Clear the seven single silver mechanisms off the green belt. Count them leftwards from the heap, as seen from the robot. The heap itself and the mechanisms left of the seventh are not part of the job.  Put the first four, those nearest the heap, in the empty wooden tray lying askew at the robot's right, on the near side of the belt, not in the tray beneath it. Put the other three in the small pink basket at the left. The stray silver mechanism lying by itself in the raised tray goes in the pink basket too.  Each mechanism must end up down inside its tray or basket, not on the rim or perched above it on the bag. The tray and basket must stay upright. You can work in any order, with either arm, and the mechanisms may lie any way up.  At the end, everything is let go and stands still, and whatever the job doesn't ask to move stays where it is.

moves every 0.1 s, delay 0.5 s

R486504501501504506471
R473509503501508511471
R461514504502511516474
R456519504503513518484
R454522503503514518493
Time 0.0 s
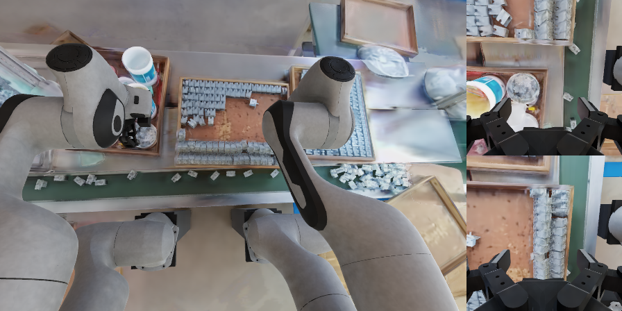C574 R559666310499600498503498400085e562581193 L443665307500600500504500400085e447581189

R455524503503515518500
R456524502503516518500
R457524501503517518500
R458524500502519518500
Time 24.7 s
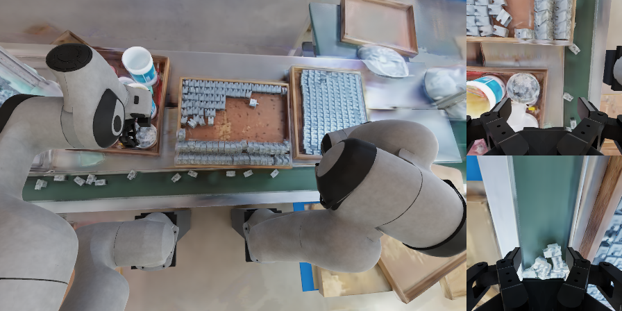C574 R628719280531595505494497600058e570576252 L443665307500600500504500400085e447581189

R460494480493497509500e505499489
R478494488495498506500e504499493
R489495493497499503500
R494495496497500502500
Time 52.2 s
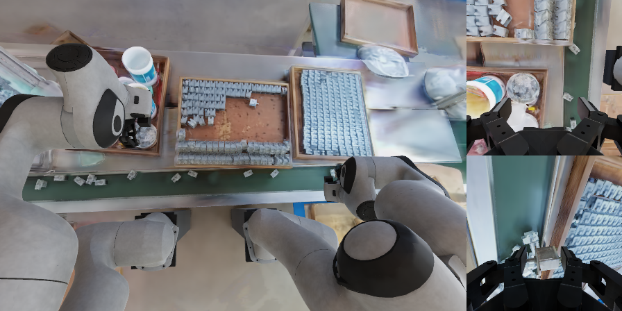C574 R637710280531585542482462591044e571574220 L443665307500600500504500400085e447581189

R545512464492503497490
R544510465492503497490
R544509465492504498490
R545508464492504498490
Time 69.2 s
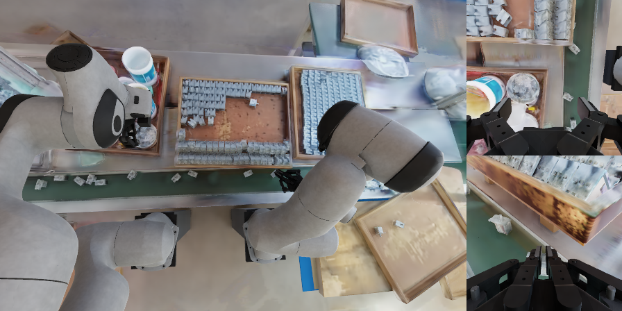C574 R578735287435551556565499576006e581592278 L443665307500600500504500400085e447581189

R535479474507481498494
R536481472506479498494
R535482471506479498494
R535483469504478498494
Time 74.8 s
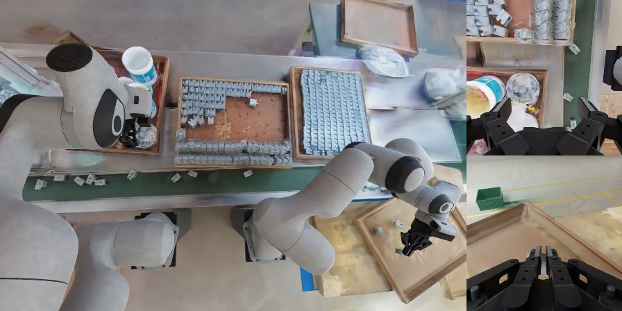C574 R715727199478552417403500526006e624641278 L443665307500600500504500400085e447581189

R505512497498499501514
R505511496498500501513
R504511496
R504511496
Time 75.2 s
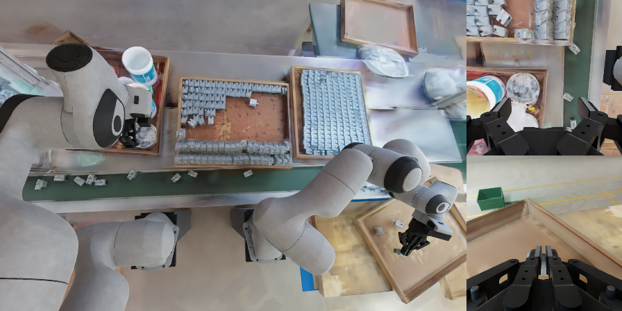C574 R715729199479551417403500525006e625643278 L443665307500600500504500400085e447581189

R502510497
R501507498
R500503500
hold
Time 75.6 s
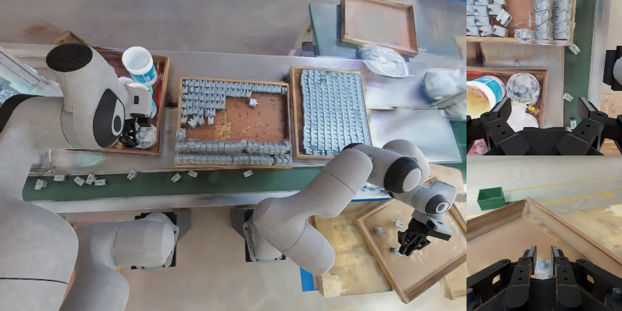C574 R716729199479551417403501525020e625644278 L443665307500600500504500400085e447581189

R499497502
R499496501
R499481500
R499467499
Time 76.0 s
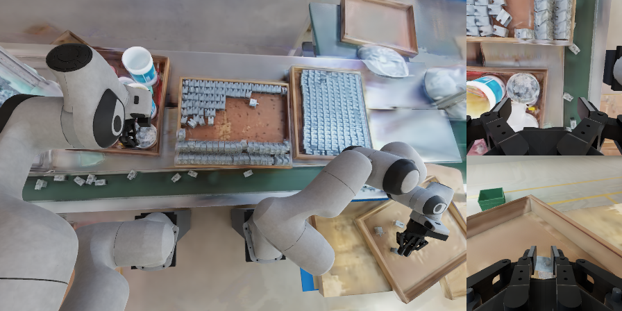C574 R717733198479550416403500524020e626647277 L443665307500600500504500400085e447581189

R498449500501500500538
R497436502502499501538
R493449503502499502535
R490467503502499503526e488476510
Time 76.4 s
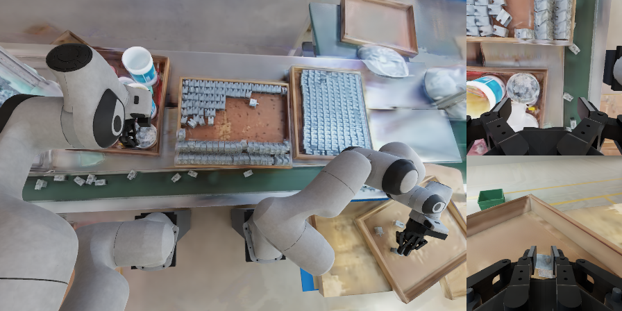C574 R717733198478549416403500525020e626648277 L443665307500600500504500400085e447581189

R488486501502499503517e491486508
R488496499501498503509
R489500499501499503500
R491500499501498503500
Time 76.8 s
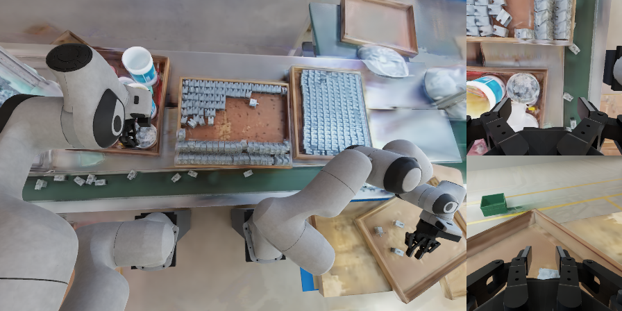C574 R720721197479549415403503526036e625644278 L443665307500600500504500400085e447581189

R494499499
R497498499
R500498500
hold
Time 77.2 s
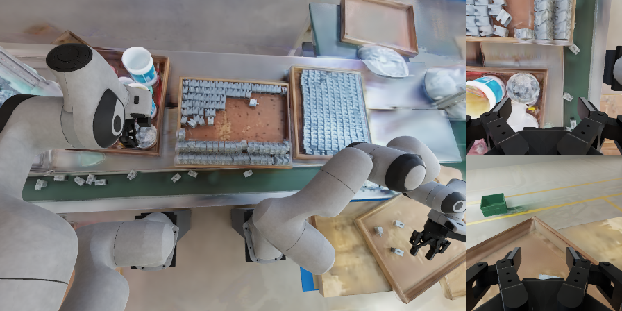C574 R719715198478550416403502526058e624640279 L443665307500600500504500400085e447581189

hold
hold
hold
hold
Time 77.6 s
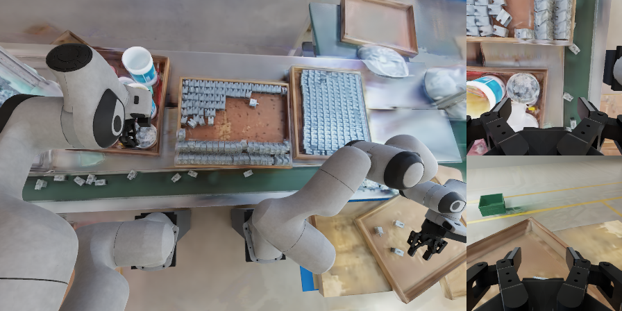C574 R716715198478549416403499525058e623639280 L443665307500600500504500400085e447581189

hold
hold
hold
hold
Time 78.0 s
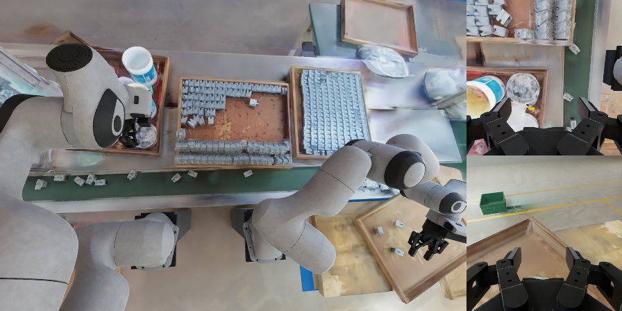C574 R717714198479550416403500524058e622638280 L443665307500600500504500400085e447581189

R499502505e499500501
R494502518501500501500e493494506
R485502540502498502500e484485513
R472501566503497503500e471473521
R455499592504495505500e457459528
R436496612503493507500e443447530
R445493584502495506500e455455520
R431491589502493507500e447448515
R415490594501490509500e440441508
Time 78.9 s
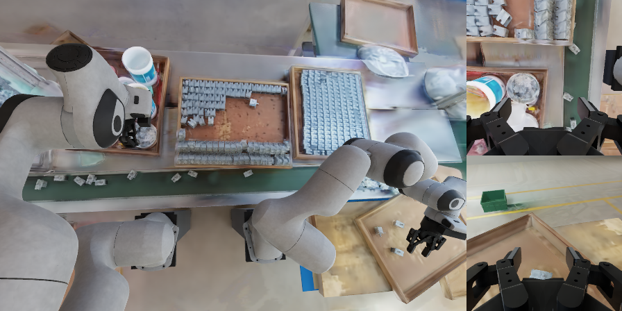C574 R716716203480551417403498522058e620637282 L443665307500600500504500400085e447581189

R390488607499484512500e427432501
R411487580499487509500e442444497
R395482580497482509500e435440488
R381476572495477510500e432437475
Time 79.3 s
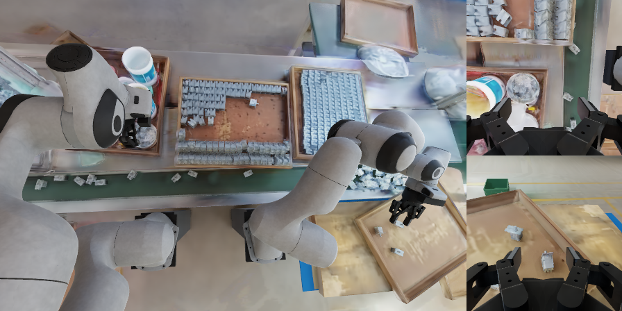C574 R702717234484553417401491513058e606627291 L443665307500600500504500400085e447581189

R408479547496482507500e452449475
R393473546495476506500e446445463
R383466537493470505500e446442450
R368459529491461503500e446439435
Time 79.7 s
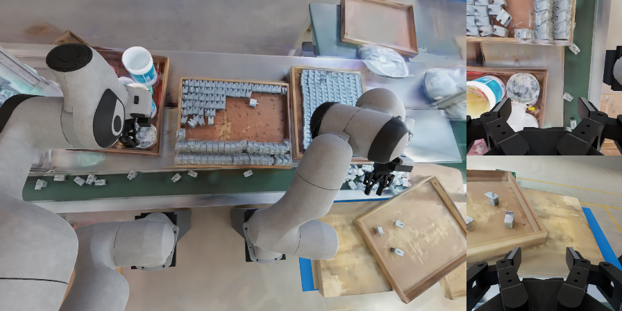C574 R676717265491552415402480498058e587613294 L443665307500600500504500400085e447581189

R401466517494470501500e462452445
R406463506495465498500e470454436
R417460494496462496500e481457429
R419456486497456493500e490459421
